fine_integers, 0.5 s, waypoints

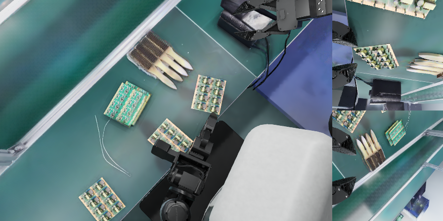R 347 -352 237, 64 51 -58, 75 -56 35, 45. L 215 -150 40, 30 -80 -52, 17 -49 86, 33. Camera 223 52 1030, 12 -12 -99, -71 -70 0
34708,-35241,23744,-22965,-14213,-13905,4517,21541,-14959,3973,20915,3651,2184,3286

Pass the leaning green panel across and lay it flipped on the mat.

34714,-35236,23740,-22958,-14218,-13901,4540,20917,-11384,11653,21098,2490,2793,4304
